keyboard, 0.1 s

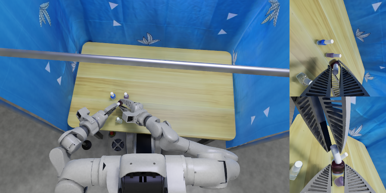R -134 1198 381, -61 57 56, 17 -59 79, 31. L -171 1152 345, 46 61 65, 44 -79 44, 22. Camera 1299, 0 94 33, 100 0 0

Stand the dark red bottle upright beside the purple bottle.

R> x31 L> d1 f3 w2 k2 q2 l2
